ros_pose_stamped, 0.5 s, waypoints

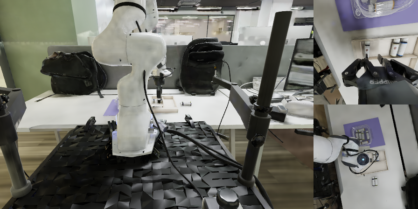R 477 -133 59, -3 0 -100, 99 -14 -3, 42. Camera -641 -68 443, 94 -4 -35, -4 -100 0
pose: {position: {x: 0.4769, y: -0.1326, z: 0.0587}, orientation: {x: -0.754, y: -0.657, z: 0.010, w: 0.010}}
gripper: {position: 0.0425}

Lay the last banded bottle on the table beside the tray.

pose: {position: {x: 0.4703, y: -0.1195, z: 0.0513}, orientation: {x: -0.754, y: -0.657, z: 0.001, w: 0.001}}
gripper: {position: 0.0424}
